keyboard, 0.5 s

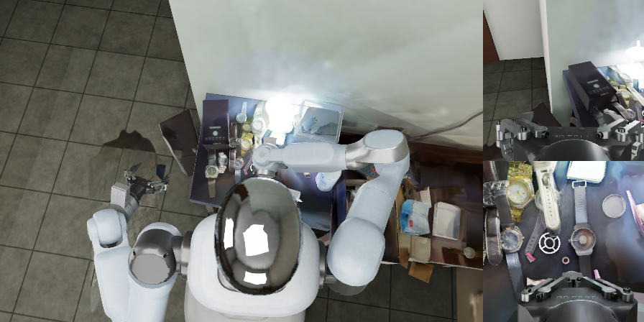R 86 1390 389, 1 100 8, 99 0 -16, 0. L -290 1191 362, 26 61 75, 95 0 -32, 103. Camera 1590, 0 95 31, 100 0 0

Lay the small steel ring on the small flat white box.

R> a7 f34 w10 i9 e3 l1 z26
